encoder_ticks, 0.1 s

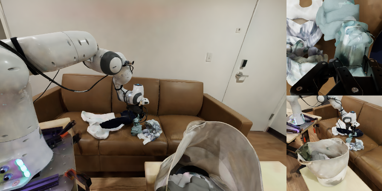R joints 21 73 4 -74 -9 155 5, 660 308 133, 12 7 -99, -43 90 1, 38. Camera 156 -459 722, 53 77 -36, 83 -55 7
2286,2880,2099,1209,1947,3815,2108,38

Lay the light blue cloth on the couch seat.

2293,3026,2100,1415,1948,3749,2095,0
